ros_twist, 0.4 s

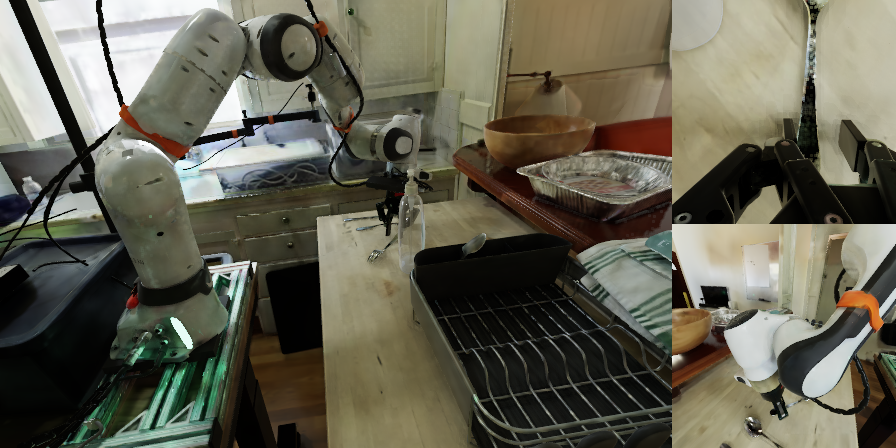R 517 318 18, -18 -18 -97, -74 67 1, 35. Camera 288 -562 514, 5 90 -44, 99 -11 -10

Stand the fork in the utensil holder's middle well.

twist: {linear: {x: 0.001, y: 0.000, z: -0.002}, angular: {x: 0.00, y: 0.00, z: 0.00}}
gripper: {position: 0.036}
